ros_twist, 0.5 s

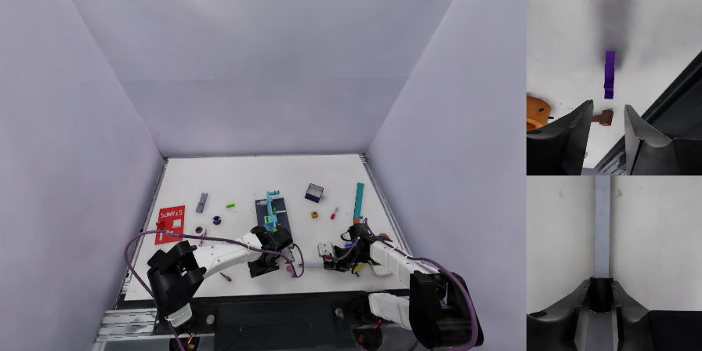R 160 -216 19, 2 69 -73, 100 -4 -1, 20. L 147 73 59, 0 2 -100, -97 -26 0, 32. Camera -55 41 878, 62 -2 -79, -4 -100 0

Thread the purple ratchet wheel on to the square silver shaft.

right_twist: {linear: {x: 0.000, y: 0.000, z: 0.000}, angular: {x: 0.00, y: 0.00, z: 0.00}}
right_gripper: {position: 0.009}
left_twist: {linear: {x: -0.004, y: 0.008, z: -0.026}, angular: {x: 0.05, y: 0.02, z: -0.02}}
left_gripper: {position: 0.032}
